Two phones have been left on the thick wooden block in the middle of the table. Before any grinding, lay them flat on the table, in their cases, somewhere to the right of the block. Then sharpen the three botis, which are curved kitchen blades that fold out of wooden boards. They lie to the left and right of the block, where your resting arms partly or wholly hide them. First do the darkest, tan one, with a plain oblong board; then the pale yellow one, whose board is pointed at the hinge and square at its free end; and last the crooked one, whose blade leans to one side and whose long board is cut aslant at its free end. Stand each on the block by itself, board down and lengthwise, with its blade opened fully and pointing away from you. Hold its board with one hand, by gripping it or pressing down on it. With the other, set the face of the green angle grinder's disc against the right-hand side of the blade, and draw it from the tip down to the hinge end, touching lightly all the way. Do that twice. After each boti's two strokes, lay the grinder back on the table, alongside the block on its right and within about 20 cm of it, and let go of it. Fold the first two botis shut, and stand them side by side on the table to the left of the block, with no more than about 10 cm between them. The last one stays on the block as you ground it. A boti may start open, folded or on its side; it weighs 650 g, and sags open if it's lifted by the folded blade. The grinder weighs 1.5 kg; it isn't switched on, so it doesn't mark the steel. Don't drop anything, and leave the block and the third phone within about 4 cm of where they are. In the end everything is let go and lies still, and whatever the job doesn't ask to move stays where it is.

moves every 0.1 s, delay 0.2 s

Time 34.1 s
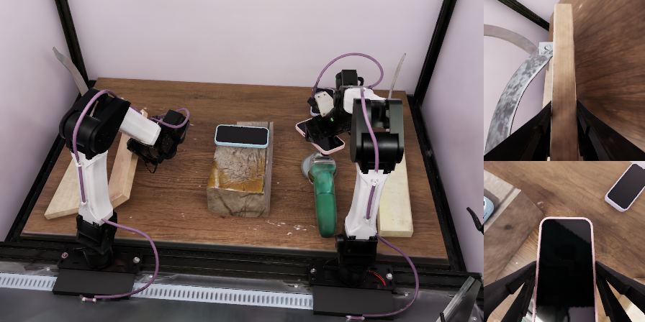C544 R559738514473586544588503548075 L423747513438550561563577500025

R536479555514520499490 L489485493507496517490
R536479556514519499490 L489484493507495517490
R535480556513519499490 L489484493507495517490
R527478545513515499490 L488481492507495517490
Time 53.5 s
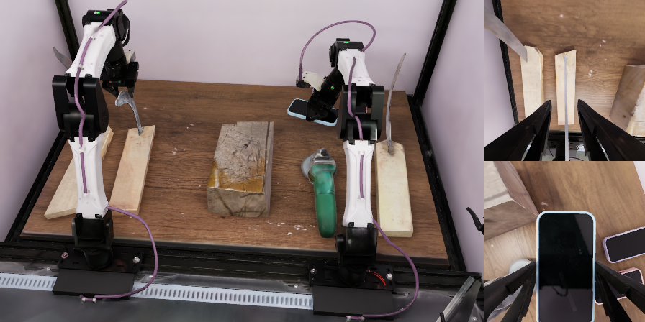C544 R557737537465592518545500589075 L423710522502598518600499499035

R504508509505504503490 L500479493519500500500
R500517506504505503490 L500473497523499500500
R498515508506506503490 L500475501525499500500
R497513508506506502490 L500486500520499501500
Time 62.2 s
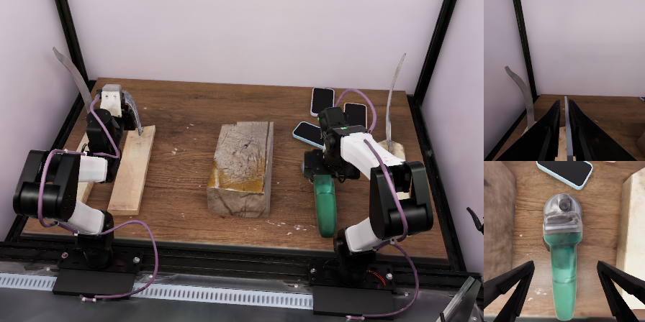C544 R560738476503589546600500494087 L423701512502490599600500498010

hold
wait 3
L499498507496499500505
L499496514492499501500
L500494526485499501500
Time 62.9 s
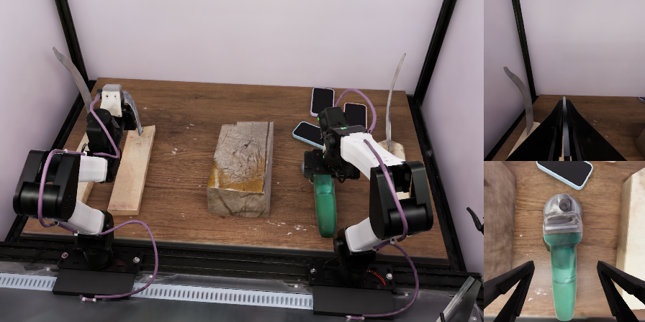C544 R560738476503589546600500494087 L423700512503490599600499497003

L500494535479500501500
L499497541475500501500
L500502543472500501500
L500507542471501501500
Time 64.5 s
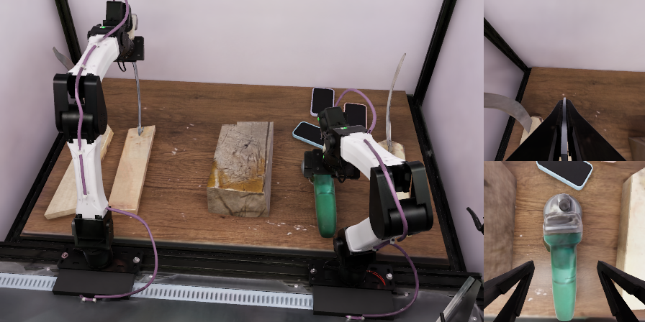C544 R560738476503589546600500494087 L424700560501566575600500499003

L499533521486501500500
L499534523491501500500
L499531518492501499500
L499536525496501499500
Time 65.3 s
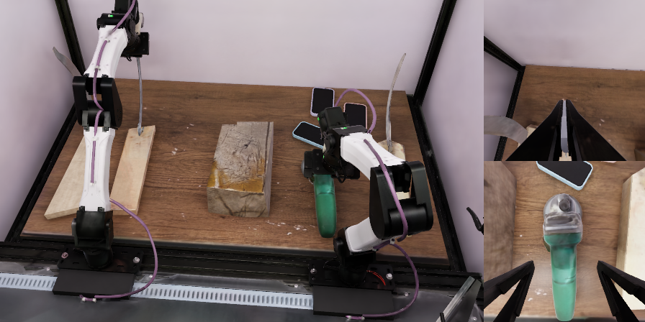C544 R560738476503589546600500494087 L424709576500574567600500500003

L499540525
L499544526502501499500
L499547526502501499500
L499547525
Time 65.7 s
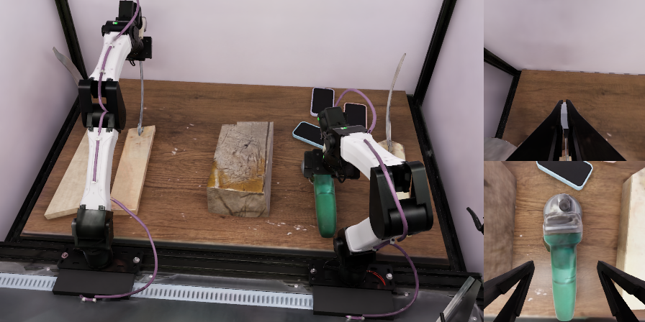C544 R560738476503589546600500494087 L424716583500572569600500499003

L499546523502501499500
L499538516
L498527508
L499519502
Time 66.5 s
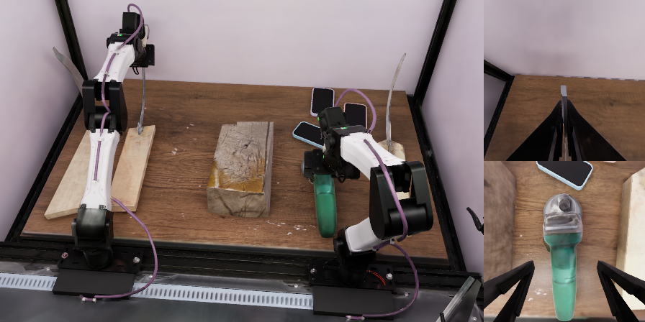C544 R560738476503589546600500494087 L424725590501568573600500499003

L499493494499501499500
L499493494499501499533
L499493494499501499533
L499494494498501499524
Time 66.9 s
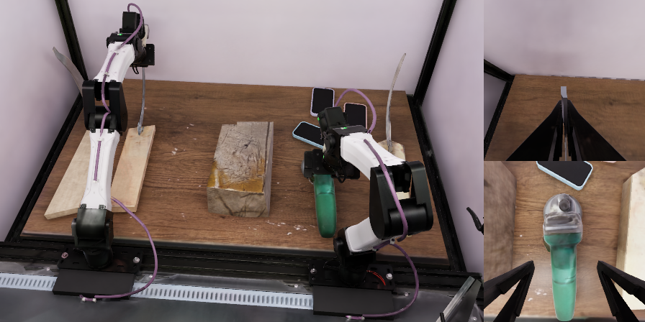C544 R560738476503589546600500494087 L424725590501569573600500499007

L500494494
L500494494
L500495496
L500497497
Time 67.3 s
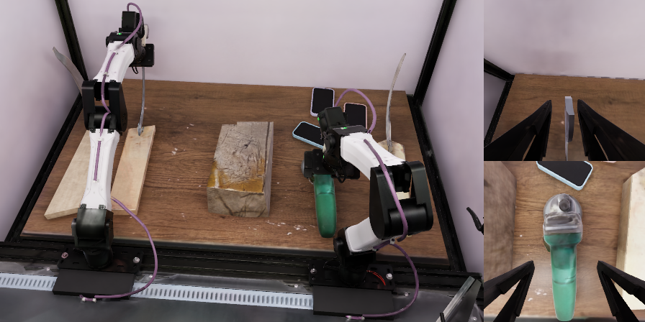C544 R560738476503589546600500494087 L424724589501569572600499499035

L500491493
L500484490
L500473478
L500465469
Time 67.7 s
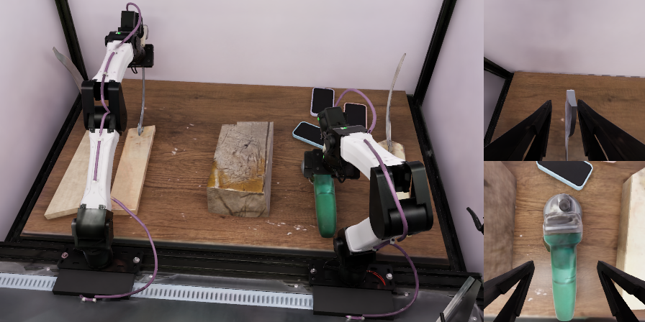C544 R560738476503589546600500494087 L424724588502571571600499499035

L500482463502500502540
L501497464504500503540
L502518466504500504539
L503521483503500504515
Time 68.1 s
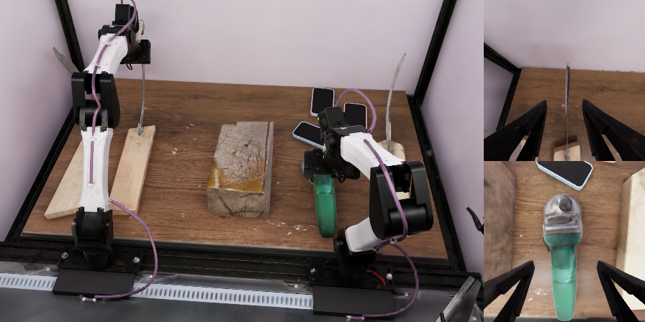C544 R560738476503589546600500494087 L423715576502571570600499499060

L503523486504500504509
L504521483505500505500
L504526470504500506500
L505515479504500506500
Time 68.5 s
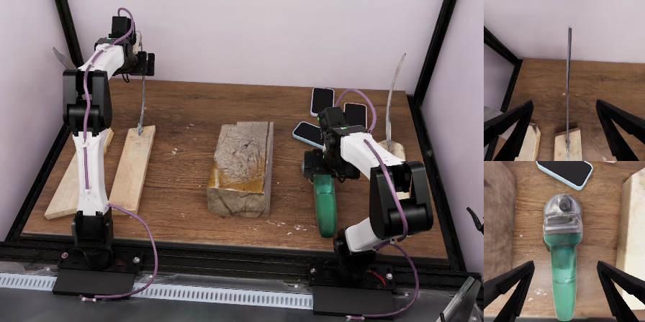C544 R560738476503589546600500494087 L422720566501572570600499499087

L506510482506500506500
L505514481506500507500
L504527468503500507500
L504523477502500506500
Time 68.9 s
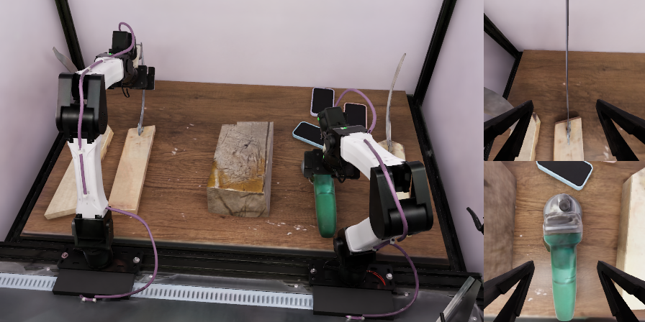C544 R560738476503589546600500494087 L423723556500571571600502499087

L503519479503500506500
L503518478504500507500
L503526467502500507500
L503522475501500507500
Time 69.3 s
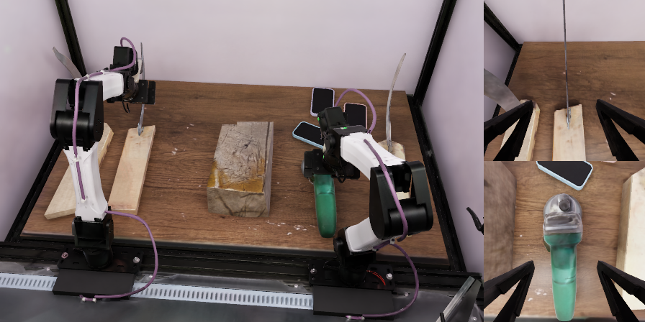C544 R560738476503589546600500494087 L423729547498570571600504499087

L503520477502500506500
L501521475503499507500
L501529464502499507500
L501524473501499507500
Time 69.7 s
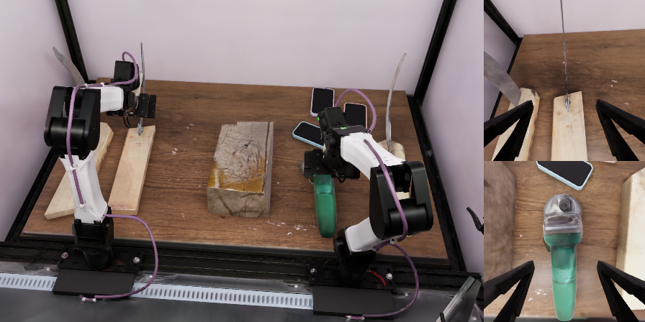C544 R560738476503589546600500494087 L424733537496570572600507498087

L501521476502499506500
L500521475502499507500
L500527466501499507500
L501524472500499506500
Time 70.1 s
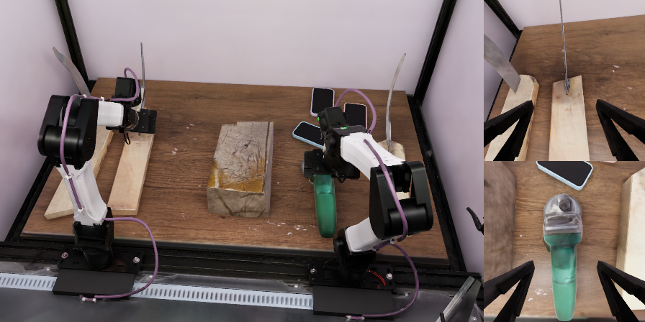C544 R560738476503589546600500494087 L424738527494569572599511498087

L500520478501499506500
L499517483502498505500
L498520481501498505500
L499519482500498505500
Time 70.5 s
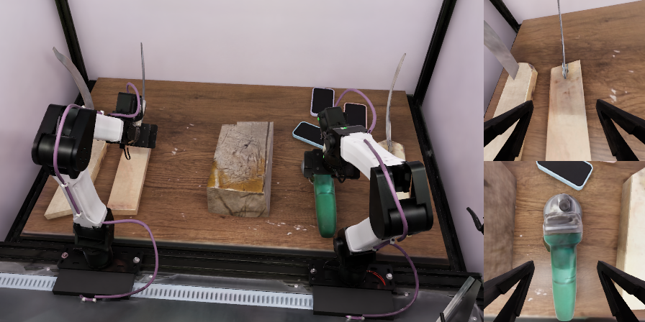C544 R560738476503589546600500494087 L425743518492569572599514497087

L498516486500498505500
L499515488500498504500
L498515488500498504500
L498515488500498504500
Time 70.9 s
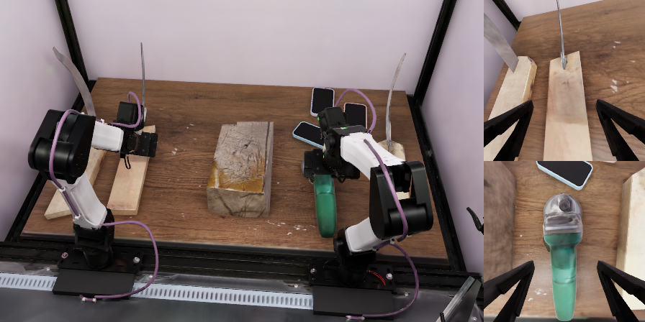C544 R560738476503589546600500494087 L425745514491568573599516497087

L498515488499498503500
L498515488499498503500
L498514491499498503500
L498513493499498503500
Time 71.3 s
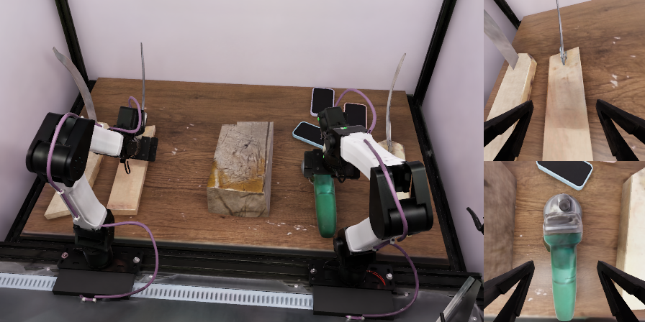C544 R560738476503589546600500494087 L425746511491567573598517497087

L498512495499498503500
L498512495499497503500
L498512495499497503500
L498513495499498503500
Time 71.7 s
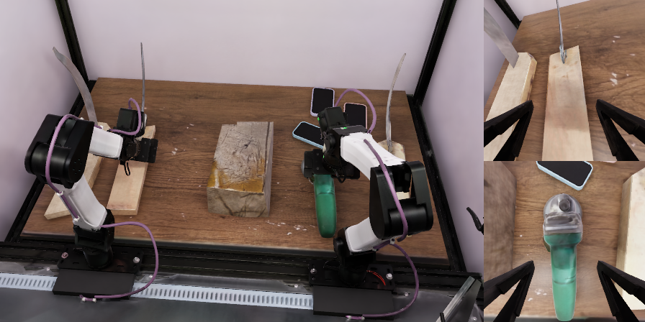C544 R560738476503589546600500494087 L425747510491567574598518497087

L497512496498498502500
L497510497
L498506499
L500503499
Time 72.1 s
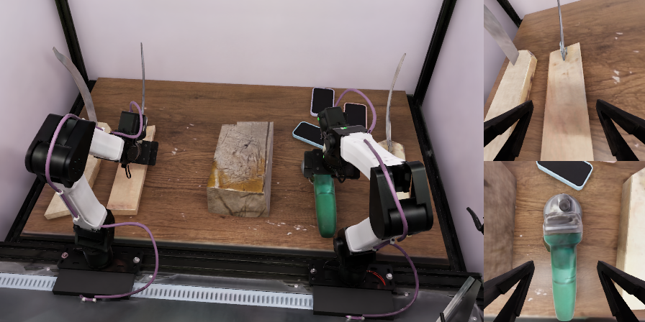C544 R560738476503589546600500494087 L425749509488567573598519498087

hold
hold
hold
hold
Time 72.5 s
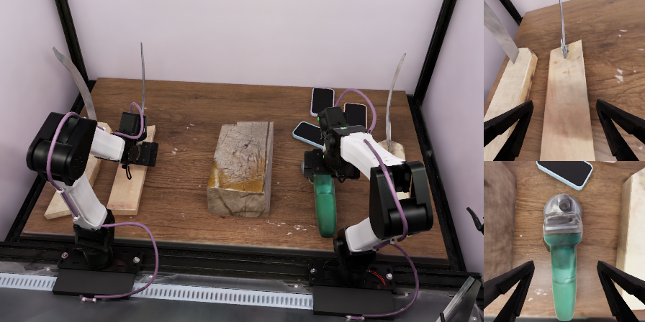C544 R560738476503589546600500494087 L425749509487567573598520499087

hold
L500502499
L500504499
L501508499500501501500
L501511499501501502500
L502511499501502502500
L501510501502502502500
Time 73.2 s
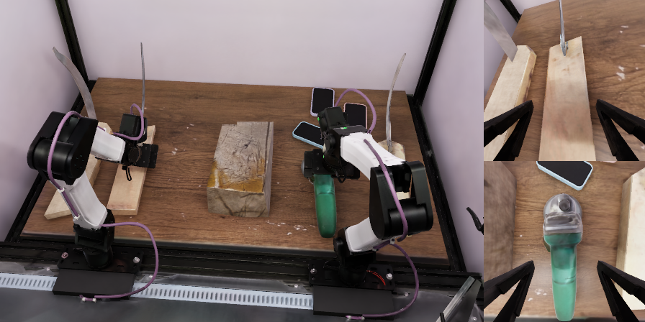C544 R560738476503589546600500494087 L425752508487568572598520498087

L501504503503502502500
L501501504504501502500
L501498504503501502500
L501496505503501502500
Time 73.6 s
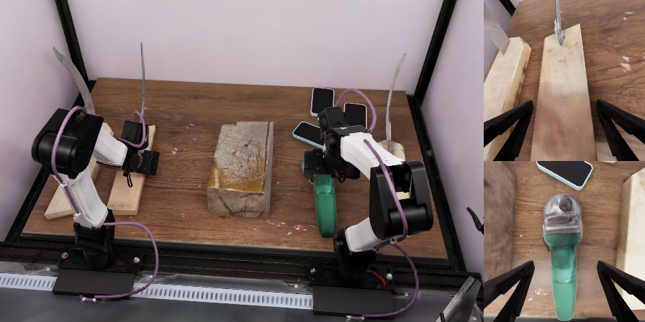C544 R560738476503589546600500494087 L425756507487569571598521497087

L496496504502501502500
L493496503
L490497503
L488497503
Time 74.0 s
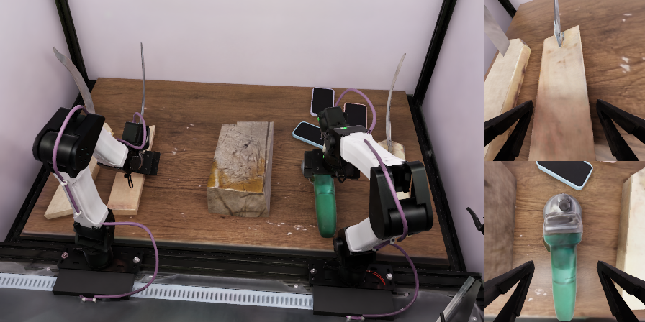C544 R560738476503589546600500494087 L425756507487568573598521497087

L490496503
L495496503
L498500503501502494500
L498503502501502488500
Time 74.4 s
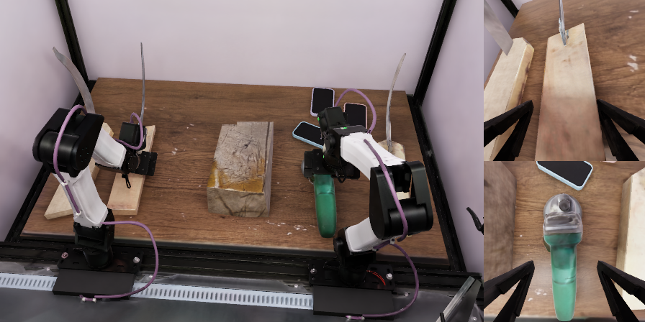C544 R560738476503589546600500494087 L423757507486568572597522498087

L499504502501501487500
L501505502501501486500
L503506502500500487500
L505507502500500486500
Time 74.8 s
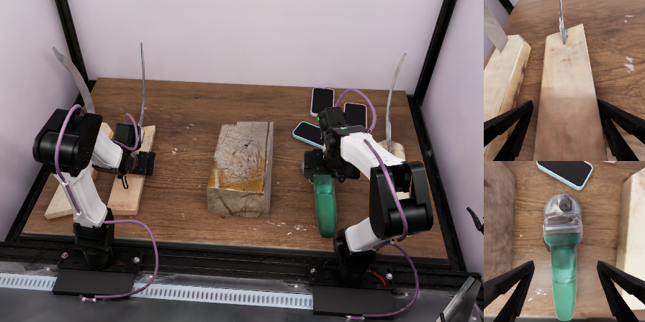C544 R560738476503589546600500494087 L423758508493568573599515497087

L506506502501501486500
L506502502501501489500
L505499503502501492500
L504495505502501495500
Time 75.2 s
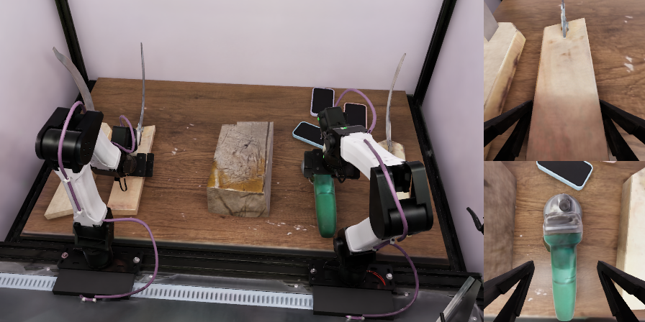C544 R560738476503589546600500494087 L423761507498570572600505498087

L503495505502501496500
L502496504501501497500
L502496503501501497500
L501496504501501497500
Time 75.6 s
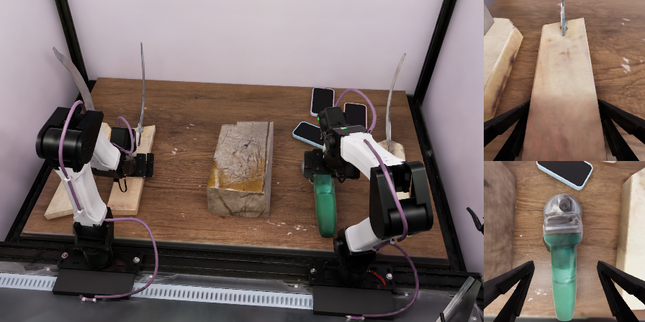C544 R560738476503589546600500494087 L424761507501569572600501498087

L500496504
L500496503
L501496503
L501496503
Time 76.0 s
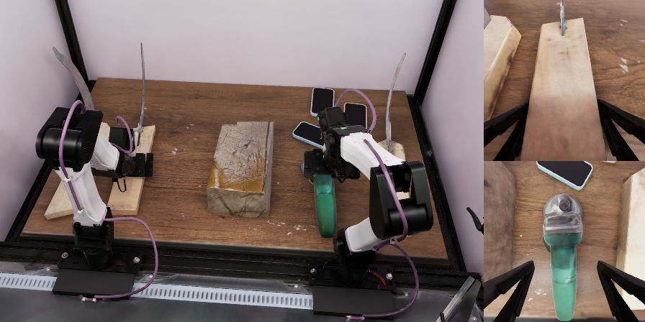C544 R560738476503589546600500494087 L424761507503570572600499497087

L500496503
L500496503
L500496503
R500505500 L500497503502500501460
R500509500 L500497503502500501460
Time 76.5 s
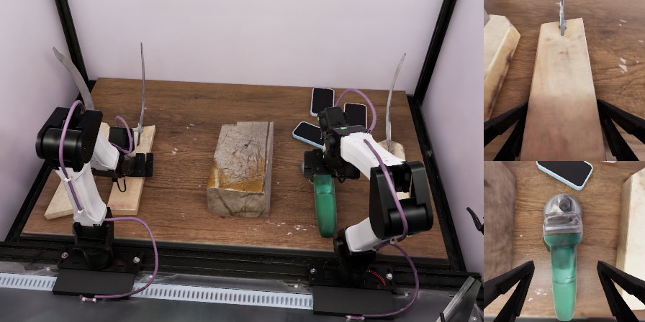C544 R560738476503589546600500494087 L424761507503570572600498497087

R499522500 L502497503502501500460
R499535499 L502497502502501500460
R500545496 L501497502502501500460
R500545496 L501497502
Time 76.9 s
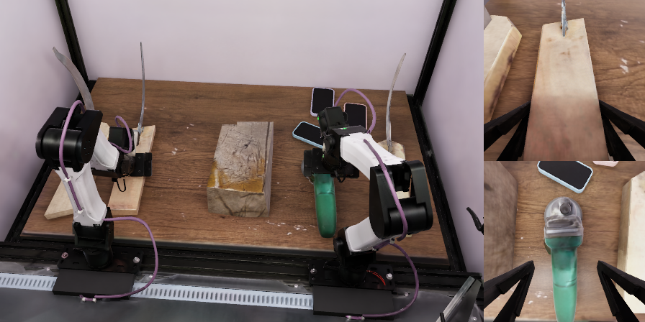C544 R560740477503588547600500494087 L424761507503569572600499498081

R500534500 L502485512507500500490
R500526502 L503472521513500499490
R501519502 L503464527517500499490
R501518500 L503450532521500498490
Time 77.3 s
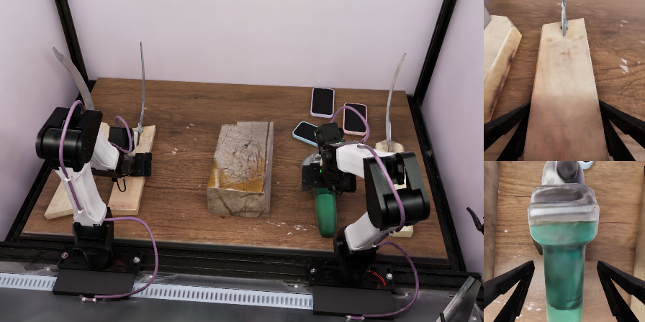C544 R560752476503589545600499495088 L424761507503569572600499498081

R501519497 L503436537525499498490
R501517495 L503437536525499498490
R502515495 L503435537525500498490
R502512495 L502428534523500498490
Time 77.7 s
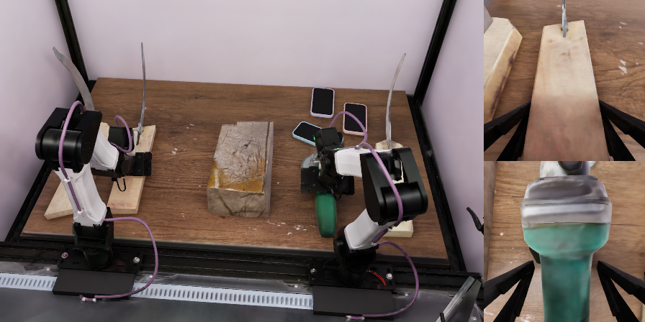C544 R560755477502588547600500495088 L424759508503568573600498497081

R502511494 L502434531522500499490
R502513492 L502423529521500499490
R503513492 L502432529521500499490
R503513491 L501434526519500499490
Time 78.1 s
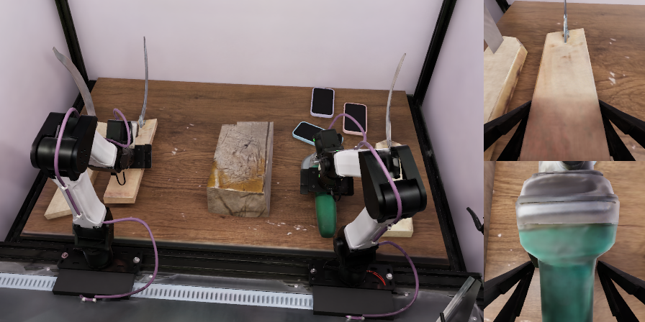C544 R559756478502588548600500495088 L424752510504565576600498497081

R503512491 L502429523518500499490
R502511491 L503422520517500500490
R502510491 L503426520517500500490
R502510491 L504426522519500499490
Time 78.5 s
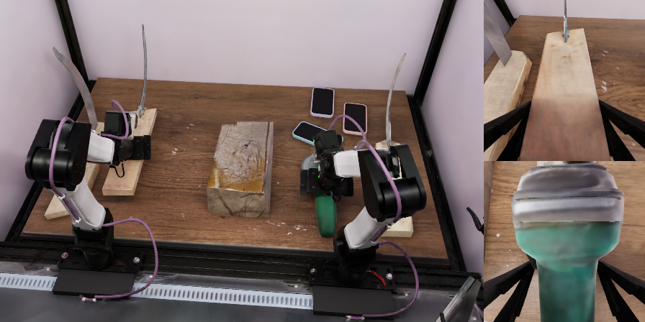C544 R559757478502588548600500495088 L425745511504563577600497497081

R503509492498500500460 L510427519518500499490
R502505496499500500460 L517426513516500498490
R501502499500500500460 L516432513516500498490
R501501499500500499460 L524432511517499497490
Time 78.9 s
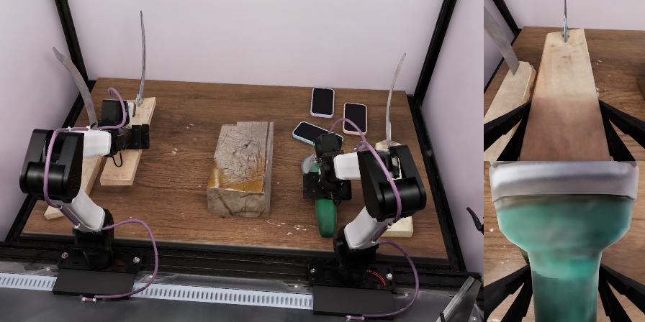C544 R560759476502588547600500495069 L426735511505562578600497496081

R501501499500500499460 L528435511517497496490
R501501499500500499460 L524442511516495496490
R501501499 L530446509516495494490
R501501499 L531448509516493493490
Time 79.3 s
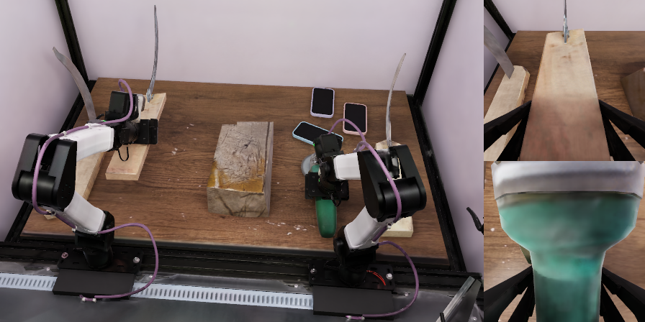C544 R560759476502588547600501495063 L434729509508563577600498491081

R501501499 L529449509516491493490
R501501499 L535449509517492492490
R501501499 L537452510517491492490
R501501499 L535456511516490492490
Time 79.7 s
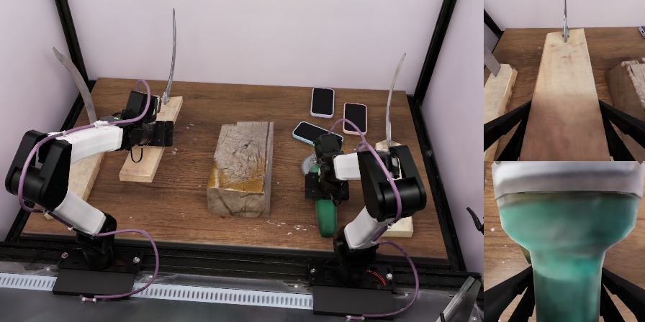C544 R560759476502588547600501495063 L445727505511565575599497488081

R501501499 L537460510514489493490
R501501499 L537462509513489493490
R501501499 L534461509514488493490
R501501499 L535461508514488493490
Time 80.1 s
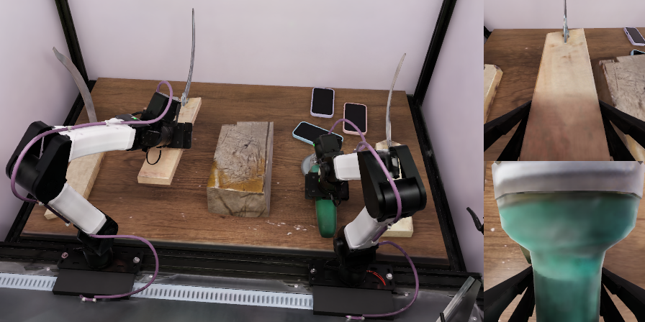C544 R560759476502588547600501495063 L459726501514565575599496486081

R501501499 L536461508514488493490
R501501499 L533462509514487493490
R500491510505501500490 L534463508515488493490
R498480522511501501490 L533464507514488494490
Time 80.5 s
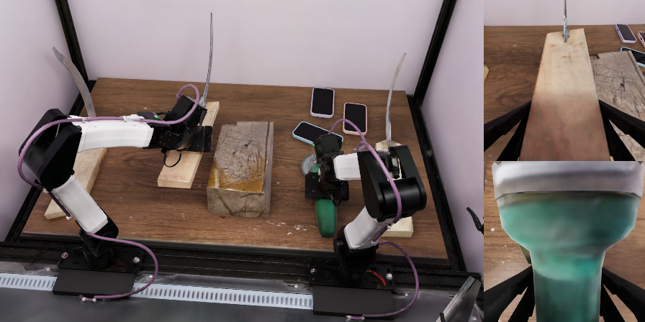C544 R560759476502588547600501495063 L472726497515566574599495485081

R497472530516501502490 L531464507514488495490
R496459537520501503490 L530464508514488495490
R495446544524501505490 L528464508515488495490
R494434552529501507490 L526465508515488496490
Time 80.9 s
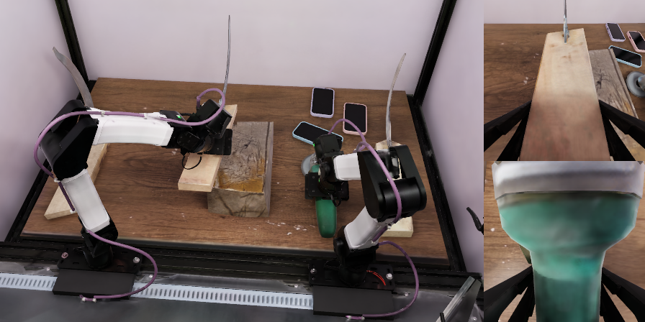C544 R560759476502588547600501495063 L485726494516567573599494484081

R494434551528501507490 L515466511515488496490
R494435551528501506490 L505466514515488496490
R494435551528501505490 L495466517515488497490
R494435552529501504490 L491465518515488497490
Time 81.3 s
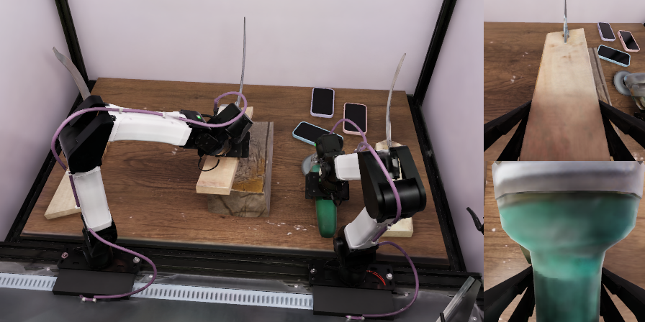C544 R560759476501589547600502495063 L495726491517567573598493484081

R494435552529501504490 L492465519516488497490
R494435552529501504490 L494465519516489497490
R493436552528501504490 L494466518516489497490
R493438552528501504490 L493471516514490498490
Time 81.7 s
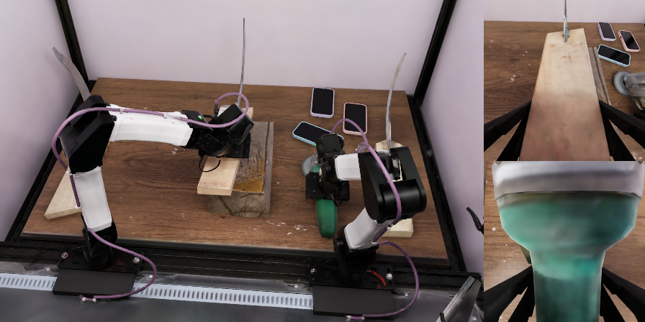C544 R560758476501589546600502494063 L495725491516566573599493486081

R493444550526500504490 L491479513511492499490
R494452544523500504490 L492486509509493501490
R495449536519499506490 L502492503506495502490
R495445529516497509490 L513496498505497502490
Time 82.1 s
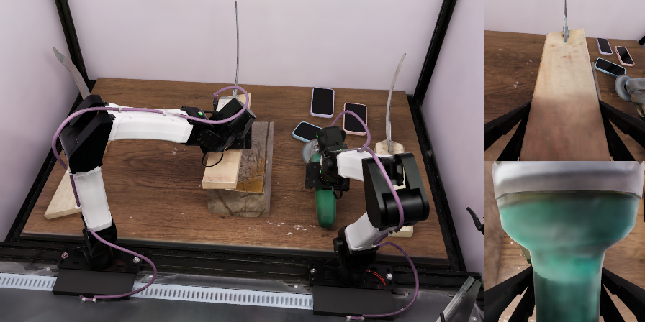C544 R559750481499583556600505494063 L495719494514560579599490490081

R494441524514495511490 L520499496503498502490
R491436519512493514490 L520508493501499504490
R488435514509490516490 L514515493500500505490
R485440510507488516490 L507517494500499506490
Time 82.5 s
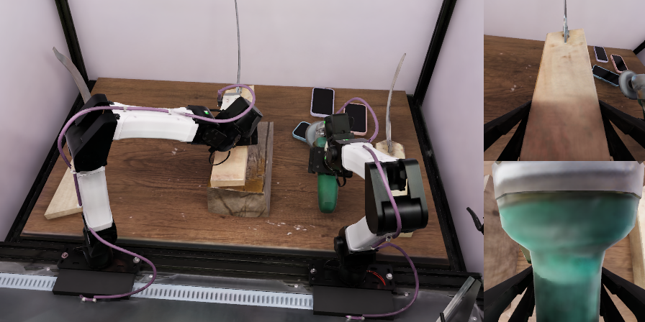C544 R561739486496579562599511492063 L500716495514555582599487492081

R482442509504486519490 L500518497500498506490
R478442510503484521490 L499518498501498506490
R476450510503484520490 L498515499502498505490
R471452517503482522490 L497517499502498505490
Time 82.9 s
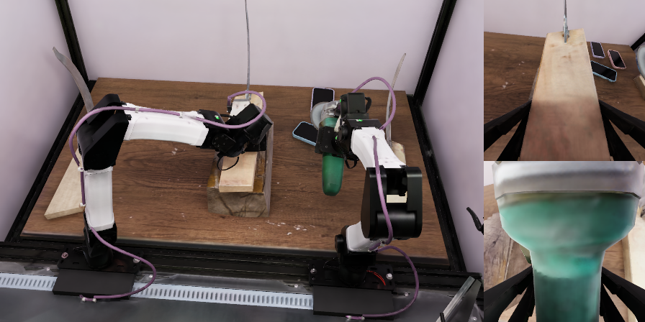C544 R562724487486577562597524493063 L505720493514557581599488491081

R467454521502481525490 L496520499502498505490
R468466519501482523490 L494519499501498505490
R466462522502481526490 L491528496499499508490
R464457524503481529490 L487536493496501511490
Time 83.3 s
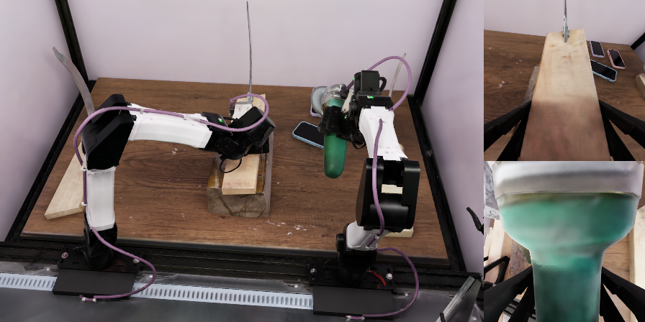C544 R560712490472576559593537496063 L507722493515556581599487491081

R465462520503482527490 L487535492496501511490
R463456523504481530490 L484545486491503515490
R461451522504481533490 L483552482487505517490
R462457517503482531490 L483549481487505516490
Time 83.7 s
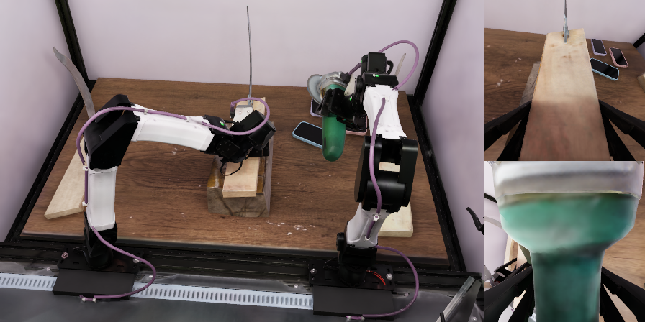C544 R558705496460573555587549498063 L506725493514557581599488491081

R461452518503481534490 L483545482488505515490
R460449516503480536490 L483537484490504513490
R461453511502481534490 L485530487493503511490
R461450513502481537490 L486526488494502510490
